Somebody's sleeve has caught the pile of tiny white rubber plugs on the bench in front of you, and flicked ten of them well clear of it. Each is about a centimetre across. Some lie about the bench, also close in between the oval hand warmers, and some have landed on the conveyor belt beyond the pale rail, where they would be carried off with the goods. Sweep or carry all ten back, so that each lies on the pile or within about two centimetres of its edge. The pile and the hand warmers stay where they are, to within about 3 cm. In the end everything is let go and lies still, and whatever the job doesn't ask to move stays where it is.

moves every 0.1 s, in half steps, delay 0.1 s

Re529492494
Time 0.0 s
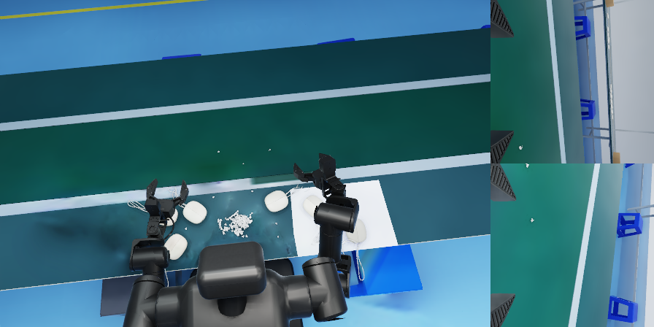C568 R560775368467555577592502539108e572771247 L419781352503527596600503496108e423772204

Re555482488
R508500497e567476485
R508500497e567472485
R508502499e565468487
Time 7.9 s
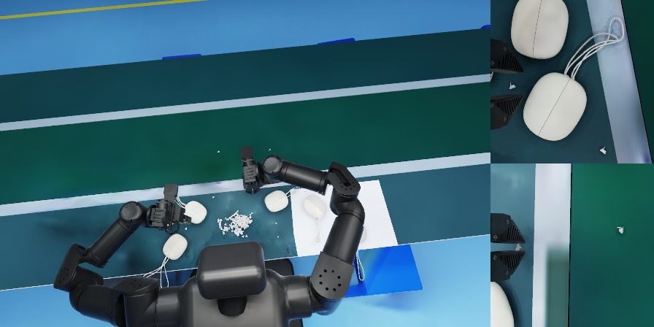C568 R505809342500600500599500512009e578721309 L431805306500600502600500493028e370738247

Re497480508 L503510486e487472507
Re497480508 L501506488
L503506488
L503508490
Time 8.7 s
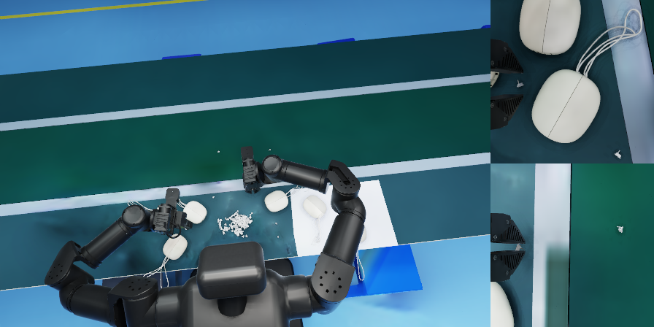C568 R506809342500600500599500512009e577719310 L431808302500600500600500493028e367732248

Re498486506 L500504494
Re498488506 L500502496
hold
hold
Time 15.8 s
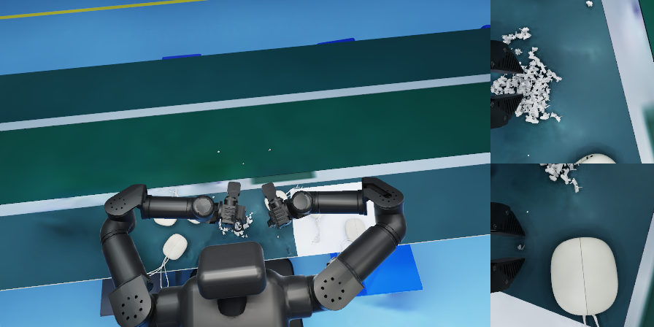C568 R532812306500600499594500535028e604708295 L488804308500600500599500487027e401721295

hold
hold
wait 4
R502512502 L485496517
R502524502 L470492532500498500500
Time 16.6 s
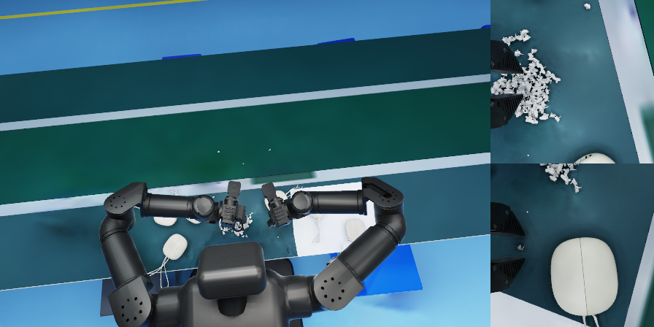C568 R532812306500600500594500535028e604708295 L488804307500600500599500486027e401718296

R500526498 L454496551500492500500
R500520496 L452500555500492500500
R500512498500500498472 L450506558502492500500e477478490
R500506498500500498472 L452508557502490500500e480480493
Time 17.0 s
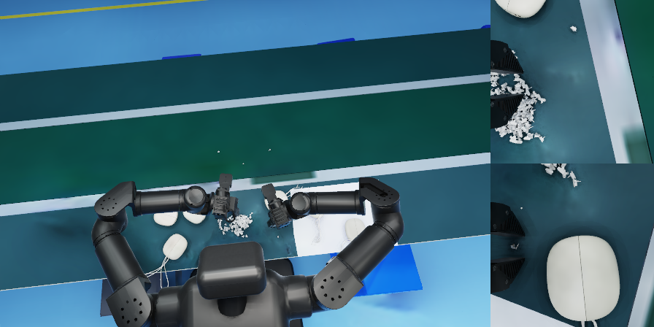C568 R532816306500600500594500535024e603709296 L480803316500600499599500490027e397715294

R498500498500500500481 L450512552500490502500
R498500496500500502494 L452514549500492500500
R498500496500500502494 L459514543500494500500
R500500496500500500494 L463514537500494502500
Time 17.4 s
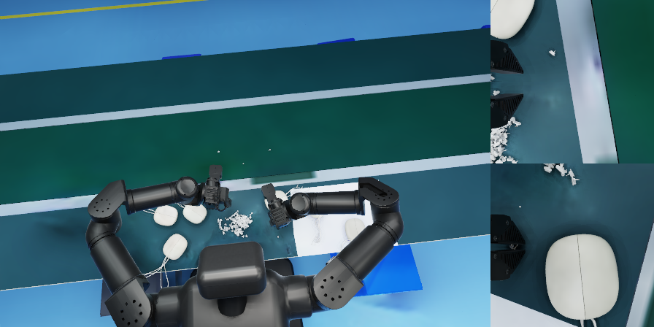C568 R532816307500600501594499534007e603709296 L471806326501600499600499495027e394713293

R500490496 L470512530
R500478496 L474510526
R498466502 L478508522500496500500
R498462506 L483508517
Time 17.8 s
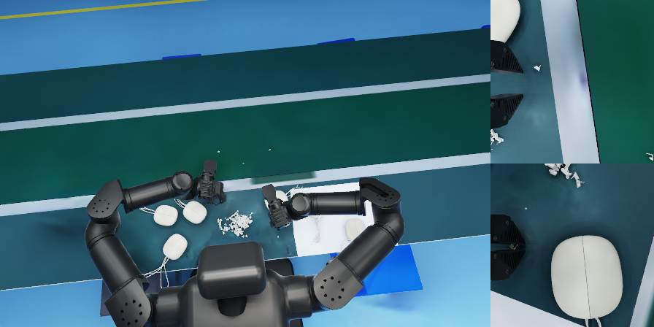C568 R532814305501600500594499534007e604709295 L466808331500600499600500497027e393712292

R498466506 L487508511
R500480506 L487508511
R500492506 L487508511e496512496
R500496504 L487508511e496514496
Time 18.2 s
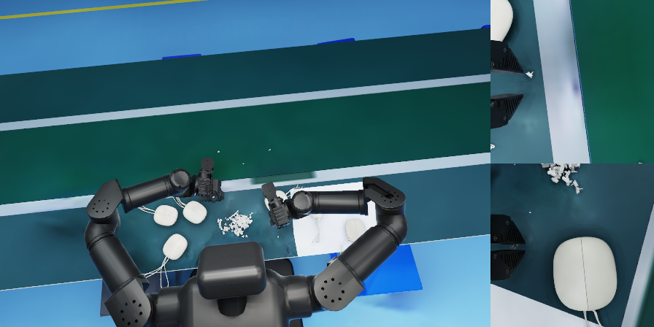C568 R532809305501600500594499534007e605707295 L464809334500600499600500498027e393713292

R500496502 L491506509
R500496502 L491506509
L491508509
L491508509
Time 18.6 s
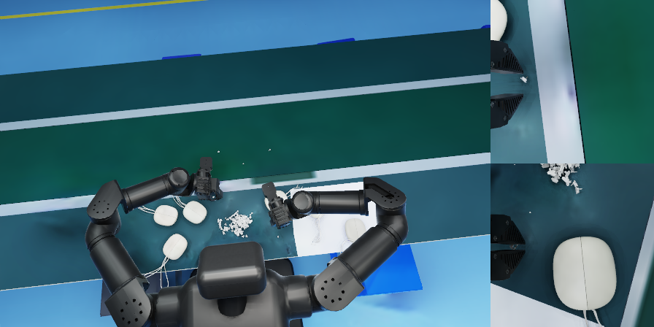C568 R532809306501600500594499534007e605707294 L462810335500600499600500498027e393714292

L491508507
L494506504
L496504500
L498504500
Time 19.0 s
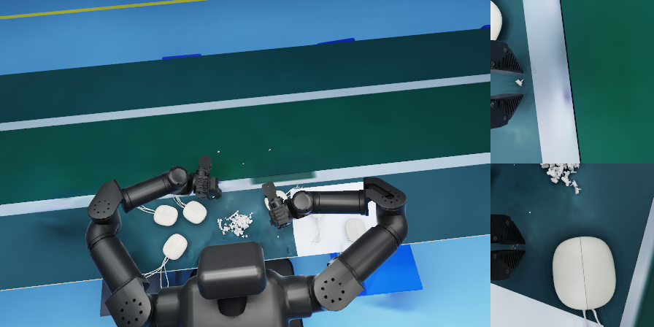C568 R532809306501600500594499534007e605706294 L461811337500600499600500499027e393714292

L498504500
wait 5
R480494501500504500494 L498512500
R460486499500510500494 L498524500
R442486498500518502494 L498526498
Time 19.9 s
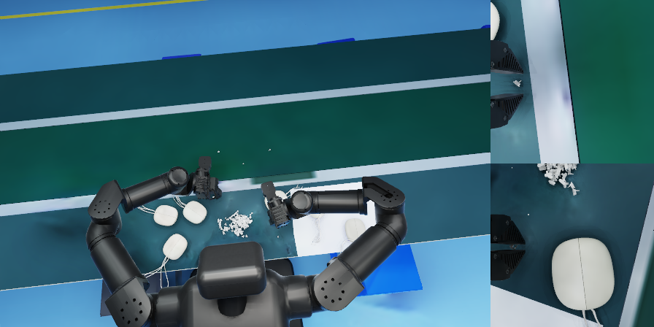C568 R528807306501600501595499531007e602707297 L460814337500600500600500499027e393715292

R436492495498524502494 L498520498
R432496495498528500494 L500510500502498500473
R430500495500530500494 L500506500502498500473
R430504491500528502494 L500502498500500500482
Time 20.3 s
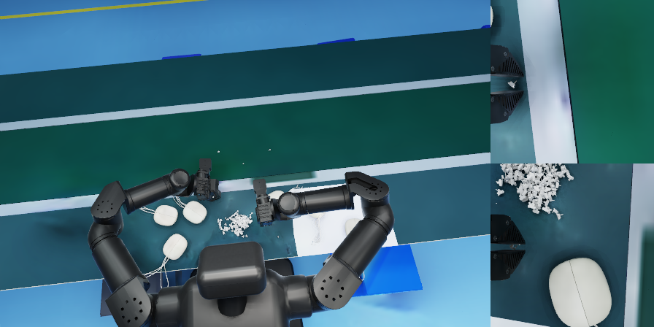C568 R517806307501600501599499512007e595710303 L460816337500600500600500499014e394717292

R432506491498528502494 L500502496500500500491
R436508493498526500494 L500502496500500500491
R440512496500522500494 L500502498498500500491
R448514494500516502494 L500492498
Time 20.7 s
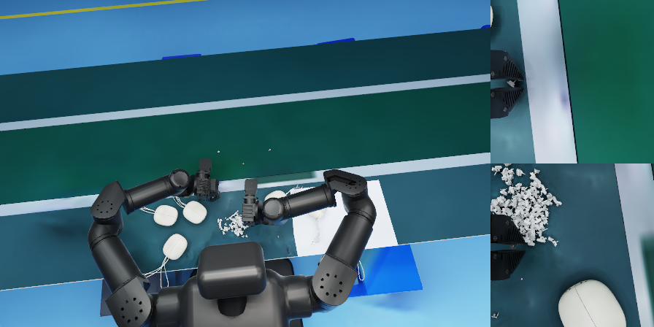C568 R502807306500600500600500490007e582716309 L460816337500600500600500499009e393716292

R458514495498510500494 L500480498
R470516498e461500515 L500462500
R478518500e469492514 L500454504
R490514503 L502466506
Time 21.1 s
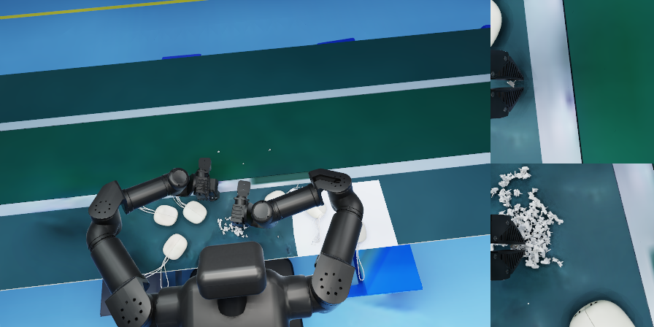C568 R496809305500600499599500486007e575719311 L460812336500600499600500499009e393715292

R498508502502500500522 L502482506
R500506502500500500522 L500492504
R500498500500500500518 L500494504
R500492502500502500507e498482506 L500494504
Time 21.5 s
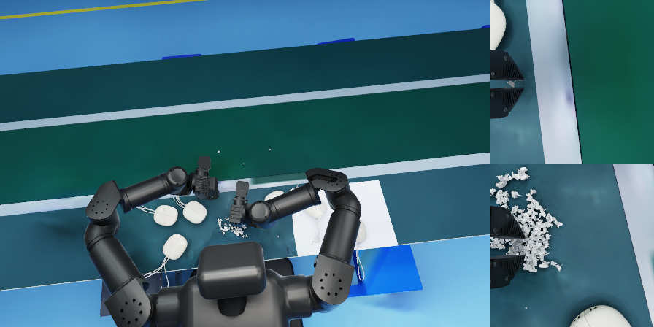C568 R495810305500600500599499486024e573718312 L460810336500600499600500499009e392714291

R500484502e498478506 L502494504
R500480504 L502494504
R500484500 L500496502
R498486502
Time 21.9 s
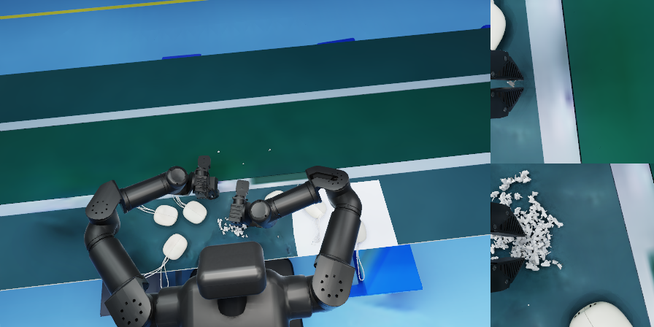C568 R495807305501600499599499486027e573715313 L460809336500600499600500499009e392714291

R498486500
R500484502
R500486502
R500492502
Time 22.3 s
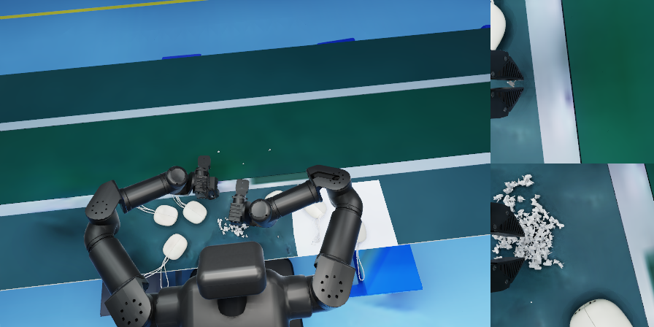C568 R495804305501600500599499486027e573714313 L460809336500600499600500499009e392714291

hold
hold
hold
R521498491500494500500
R541494485500490500500
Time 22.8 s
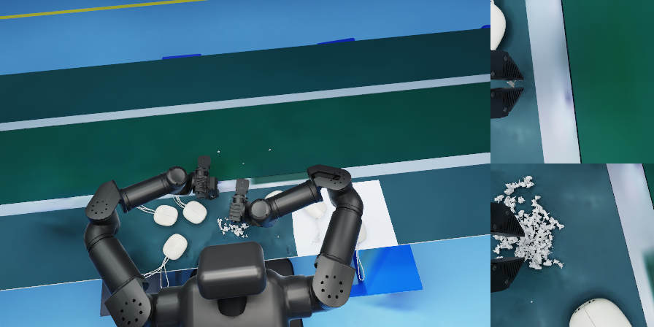C568 R496803305500600500599500487027e576713312 L460809336500600499600500499009e392714291

R558500480500480500500 L515492487
R564504479500474502500 L530486474500502500492
R568508479500470500500 L543486463502506500492
R568510479502468500500 L549488458502506500492
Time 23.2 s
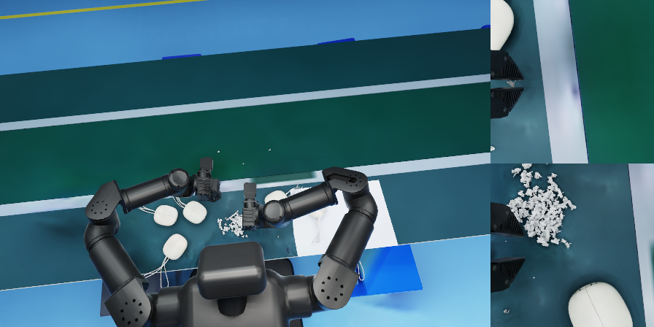C568 R507803301500600499600500503027e585710309 L464807333499600500600501499009e392714292

R564514479502470500500 L554494454500506498492
R562516478500472500500 L552498452498506498492
R551514482498476500500 L550502452498508500492
R545512485500480498500 L552506452500508500492
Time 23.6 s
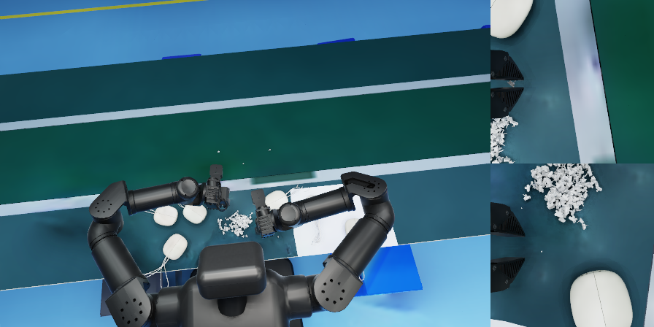C568 R519806296499600500597500525027e596706302 L474806324500600500600500494009e395715293

R535512489500486500500 L547510455
R529512488498490500500 L543512455498504500492
R525510492500492500500 L537512463
R521510493500494500500 L532514468500504500492
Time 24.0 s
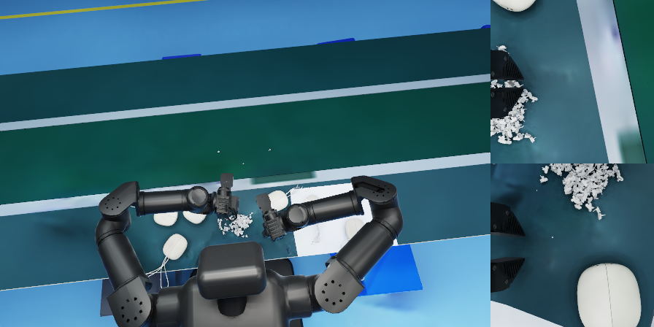C568 R526808294500600500594500535028e602705298 L483807316500600500600500491009e399718295

R519510491 L522518478e519498511
R514508495500498500500 L515522481e519496509
R512506495 L507514492500500500520
R510506495 L502508496500500500520
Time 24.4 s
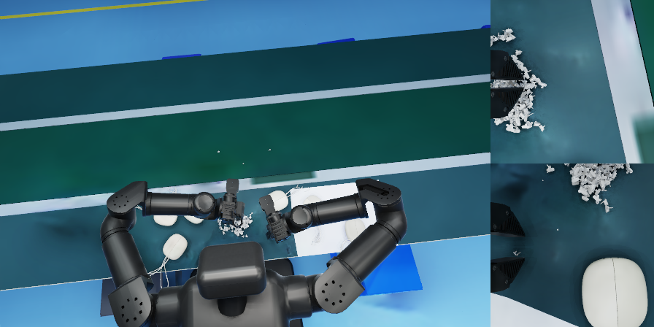C568 R530809293500600500593500537028e604705296 L487810312500600500599500490010e403718297

R510508495 L500498500500500500516
R509508493 L500492498500500500507
R507506492 L500484498e502478506
R504506494 L502480502e502474506
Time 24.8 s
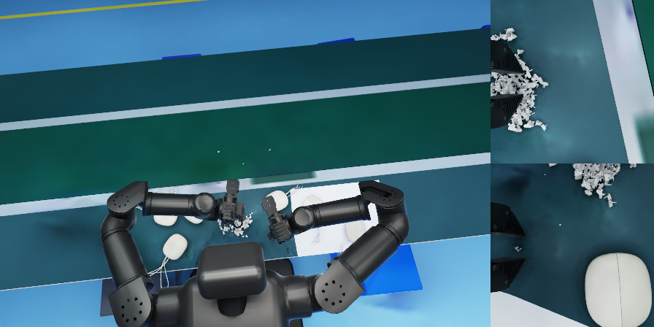C568 R532810293500600500593500537028e606705294 L487809311500600500599500490027e403718297

R502506496 L500484504
R504504496 L500486500
R504504496 L500486500
R504504498 L502484502
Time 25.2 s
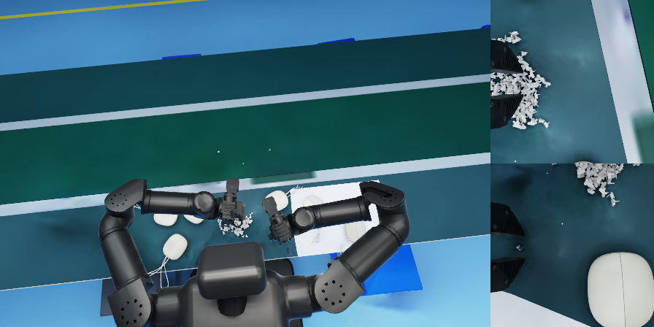C568 R532811292500600500593500537028e606705294 L487806311500600500599500490028e403714298

R502504498 L502488500
R502504498 L500494502
hold
hold
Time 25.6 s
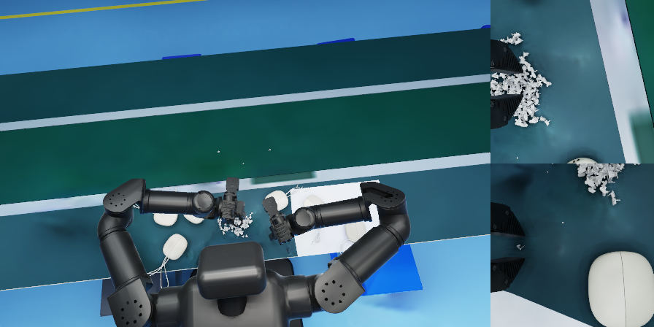C568 R533811292500600500593500537028e606706293 L487804312500600500599500490028e402713298

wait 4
R500512500 L494494522
R500526500 L489490543504500500500
R500526498 L485488567508500499500
R500520496 L483492571508500499500
R498510498500498500473 L478494575512500499500
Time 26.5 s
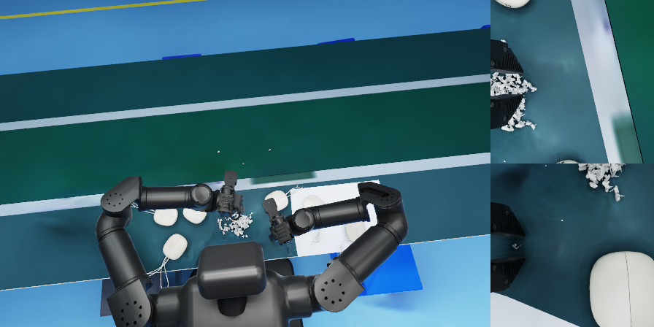C568 R533816292500600500593500537028e605707294 L485802322501600503599500489028e402711298

R500506500500498500473 L478496575512500499500
R498500500500500500482 L479498573512500499500
R500500500500500500494 L478500575514502499500
R500500500500500500494 L479502571514502499500
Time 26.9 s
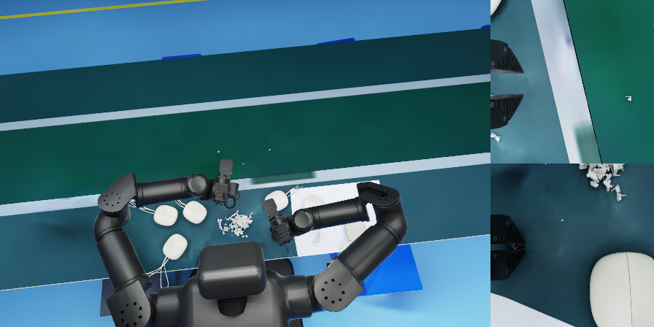C568 R533816292500600500593500538007e605707294 L482801335502599511599499487028e401709298

R500500500500500500494 L477502570514500499500e496512498
R500488500 L477504570514500499500e496516496
R500478500 L481506569512500497500
R498464502 L481506569512502499500
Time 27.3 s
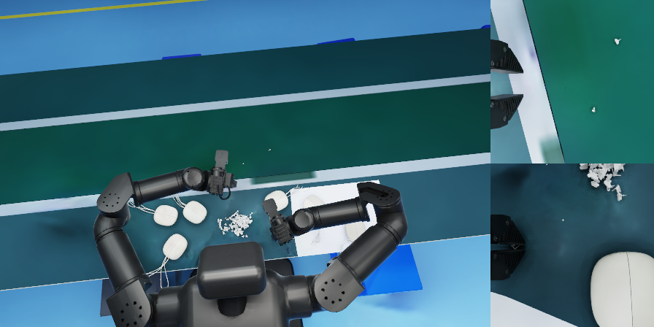C568 R533815292500600500593500537007e605707294 L477801350504598522599500486028e401710297

R498454504 L479506569514502499500
R498468504 L479506569514502499500
R498488504 L477508568512502499500
L479510569512500499500e510516503
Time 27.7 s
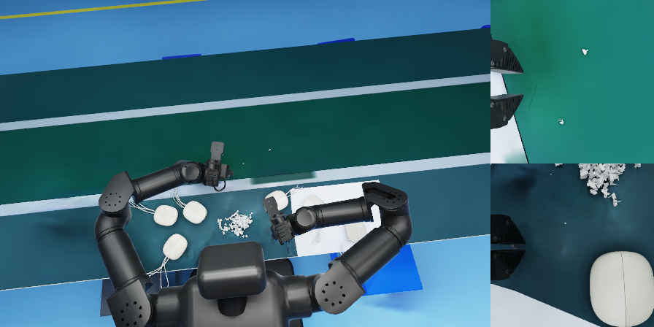C568 R533809292500600500593500537007e607704292 L473802366506594532599499484028e402711298

L477510570512500499500e512520503
L483514563510500499500
L481512563510500499500
L484514555506502498500
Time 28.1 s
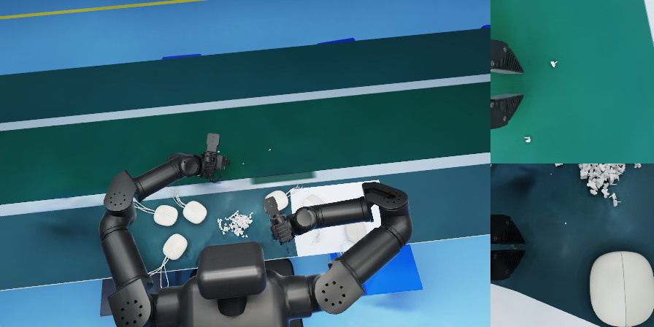C568 R533809292500600500593500538007e607704292 L470804380508591540598499483028e405713299

L481516547504500500500
L485512539
L488512531502500502500
L490510527
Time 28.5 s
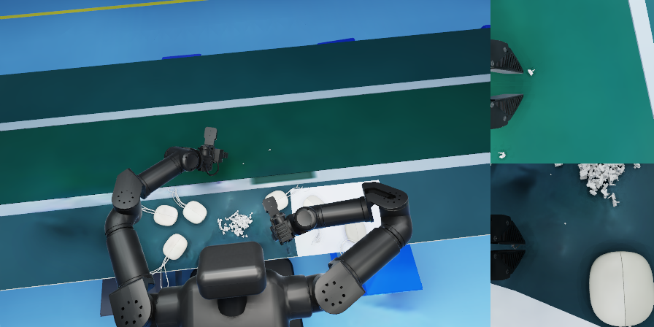C568 R533809292500600500593500538007e607704292 L467805389508590543598499482028e410713301

L490512521
L491510517e514514503
L493510516e512514501
L499508512
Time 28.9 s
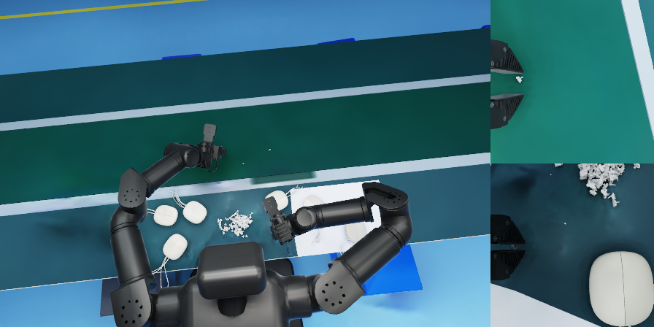C568 R533809292500600500593500538007e607704292 L465807393507590543598500482028e413714302

L499506510
L495506510
L495508510
L495510510
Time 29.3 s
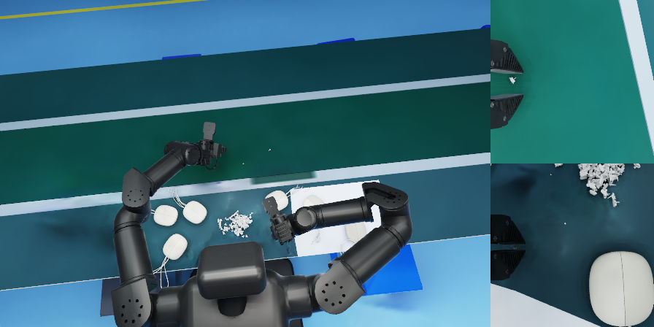C568 R533809292500600500593500538007e607704292 L466807395508590543598500482028e416715302

L495510510
L496508506
L496506500
L498506498
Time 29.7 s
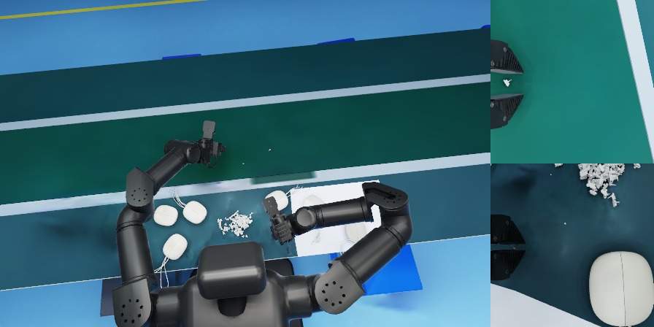C568 R533809292500600500593500538007e607704292 L465808396508590543598500482028e418716302

L500504498
L498504498
L498504498
L500504498
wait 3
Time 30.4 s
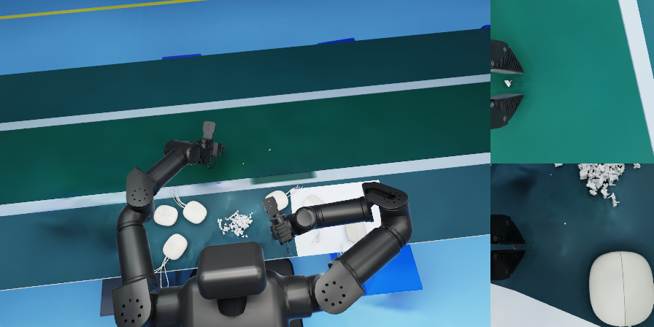C568 R533809292500600500593500538007e606704294 L465809396508590543598500482028e418716302

hold
R481492509 L500510502
R463484517 L498518502
R448486530 L498520502
R441490534 L498518502
R437496533 L500514502
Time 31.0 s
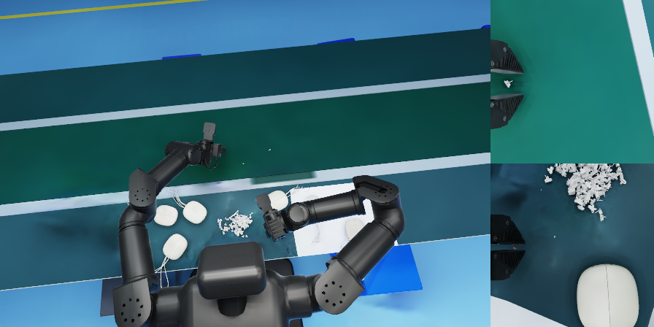C568 R525806295500600500593500537007e600704299 L465812396508590543598500482028e419717302

R438500531 L498512502
R438502531e445516534 L498506502502500500472
R438504531500498500494e446520530 L500504502502500500472
R440510526 L500502500500500500481
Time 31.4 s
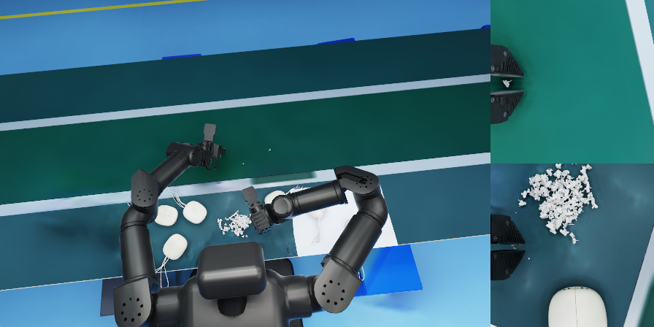C568 R511806302500600500592500538007e587705308 L465814396508590543598500482009e420718302

R444512526 L498502500500500500492
R452512523 L498502500500500500492
R458512519 L500502498498500500492
R471516512 L500490498
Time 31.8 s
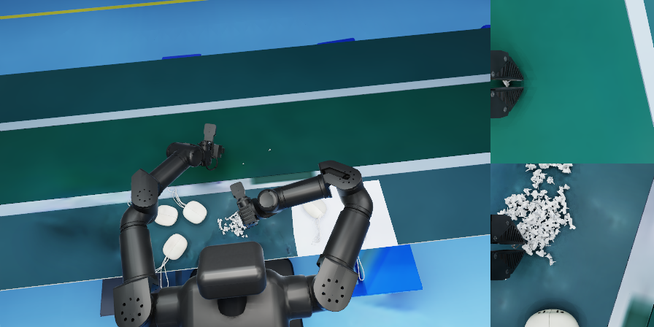C568 R501808307500600500592500539007e578707312 L465814397508590543598500482009e420718302

R477520508 L498480500e488500497
R488516505500500502522 L500464502e482494497
R496510502500500502522 L506456502
R500506500500500500518 L506466502
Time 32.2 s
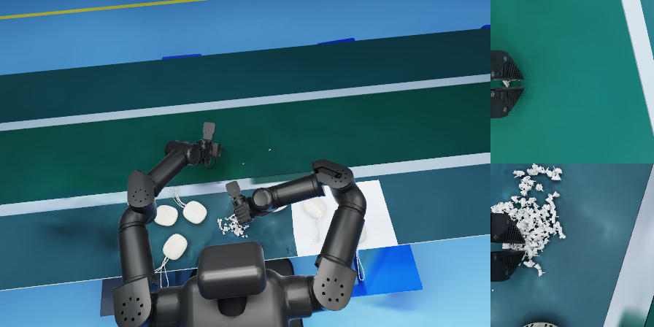C568 R498810308499600500592501539015e575709314 L464810396507590542598501482009e419718302

R500498500500500500508 L504480504
R500492502 L502492502
R502484502 L502494502
R500480502 L502494502
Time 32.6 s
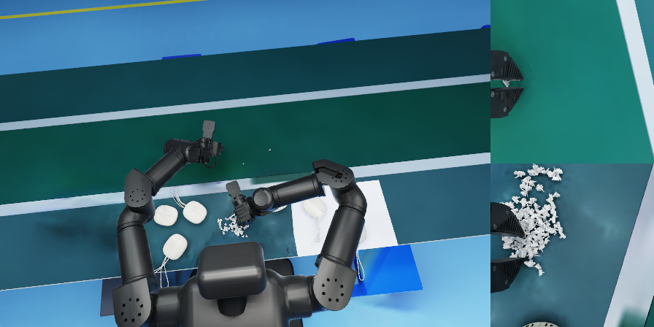C568 R499809308499600500592501539028e575708314 L464808396507590542598501482009e417717302

R500482500 L502494502
R498484500e504502498 L502494502
R500486500e504504498 L502496502
R498488498
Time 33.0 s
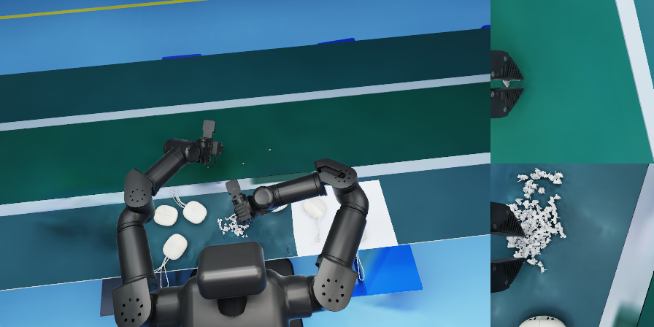C568 R499805308499600500592500539028e576707313 L465807396507590542598500482009e417717302

R500488498
R500492500
hold
hold
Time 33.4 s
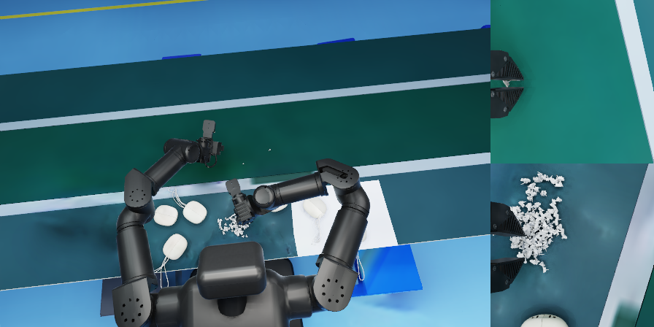C568 R499804308499600500592501539028e577706313 L465807396508590542598500482009e417716302

hold
R506496523
R513490543502502500500
R517490567504506500500
R519492570504506502500
